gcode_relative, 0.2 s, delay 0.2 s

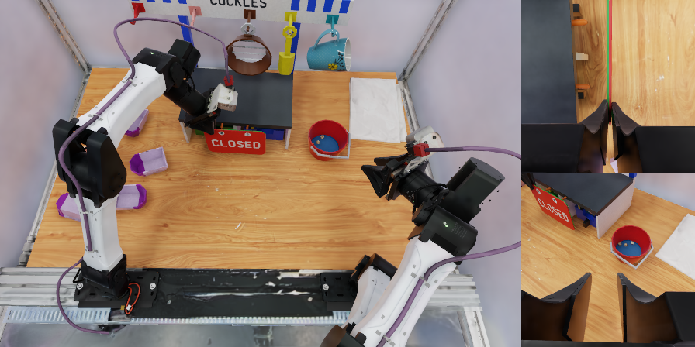R 217 -289 263, 83 51 -23, 53 -85 2, 29. L 385 80 146, -6 -60 -80, -100 7 1, 5. Camera -112 -39 855, 46 -1 -89, 0 -100 2

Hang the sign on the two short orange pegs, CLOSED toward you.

T1 G91 G1 X0.0 Y1.1 Z1.1 A-0.1 B-0.5 C0.5 S29.7
T2 G91 G1 X-0.4 Y0.0 Z-0.1 A0.0 B0.0 C0.0 S0.0
